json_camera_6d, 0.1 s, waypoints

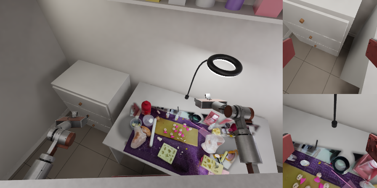R 424 42 942, -1 -15 99, 100 0 1, 84. L -424 158 935, -1 -11 99, 100 -1 1, 84. Base. Camera 1053, -1 -64 -77
{"right": {"position": [0.424, 0.042, 0.942], "rotation": [0.002, -0.989, -0.146, 1.000, 0.001, 0.008], "gripper": 0.084}, "left": {"position": [-0.424, 0.158, 0.935], "rotation": [-0.005, -0.993, -0.115, 1.000, -0.006, 0.012], "gripper": 0.084}, "base": [0.000, 0.000, 0.000]}

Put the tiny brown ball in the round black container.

{"right": {"position": [0.424, 0.042, 0.942], "rotation": [0.003, -0.989, -0.146, 1.000, 0.001, 0.009], "gripper": 0.084}, "left": {"position": [-0.425, 0.158, 0.935], "rotation": [-0.004, -0.993, -0.115, 1.000, -0.005, 0.013], "gripper": 0.084}, "base": [0.015, -0.001, 0.022]}
